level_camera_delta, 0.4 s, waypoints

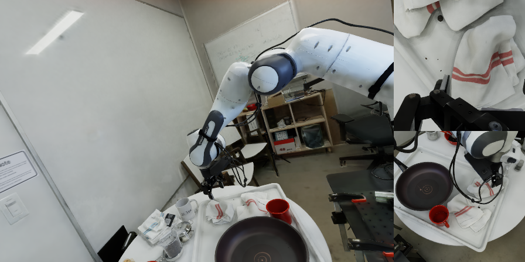R -80 525 857, 2 100 0, -65 2 -76, 89. Camera 649, -8 21 97, 94 34 0

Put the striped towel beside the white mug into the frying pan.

R495587505500503502500
